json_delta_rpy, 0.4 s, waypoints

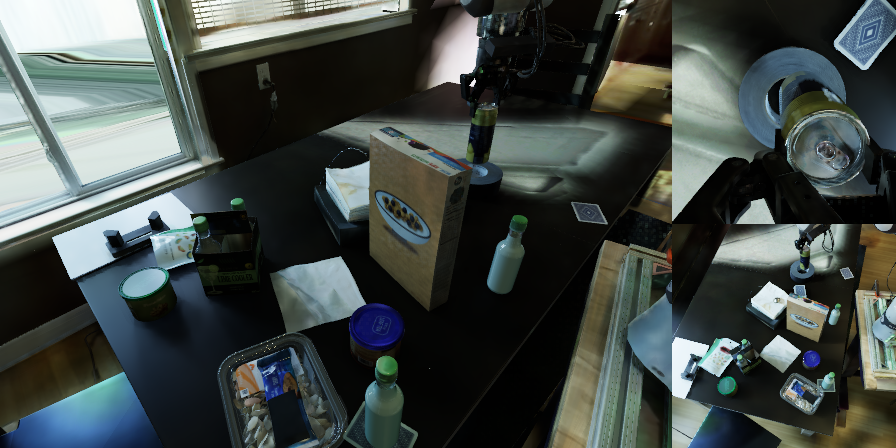R 446 -425 217, -3 2 -100, 69 72 -1, 53. Camera 193 510 545, 50 -64 -59, -80 -60 -4

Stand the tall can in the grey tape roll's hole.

{"arm": {"position": {"x": 5.4, "y": -22.8, "z": -9.0}, "rotation": {"roll": -1.0, "pitch": -1.9, "yaw": 0.7}, "grip": 0.15}}
